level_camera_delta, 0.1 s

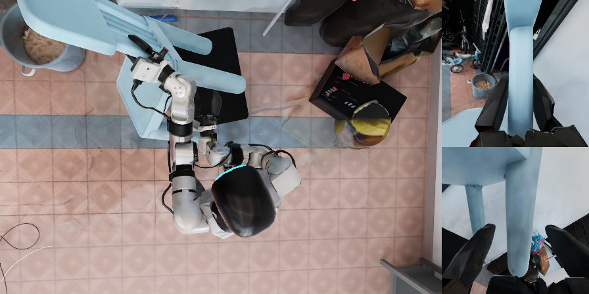R 37 932 112, -6 -17 98, 61 -79 -10, 82. L -152 777 216, -75 10 65, 55 -44 71, 26. Camera 1801, 9 99 -5, 100 -9 0

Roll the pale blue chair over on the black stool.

R501496523494503498501 L500500500500500500474
